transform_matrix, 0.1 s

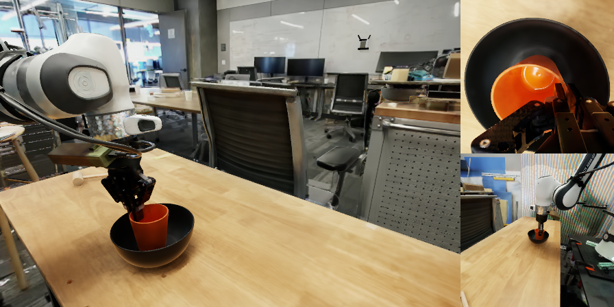R 462 10 87, 3 -14 -99, -25 96 -15, 6. Camera 229 -445 389, 72 60 -33, 64 -77 0
matrix: -0.967 -0.254 0.029 0.462 -0.256 0.956 -0.144 0.010 0.009 -0.146 -0.989 0.087; gripper: 0.006

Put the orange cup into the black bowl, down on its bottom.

matrix: -0.967 -0.254 0.030 0.469 -0.256 0.957 -0.138 0.011 0.006 -0.142 -0.990 0.077; gripper: 0.000
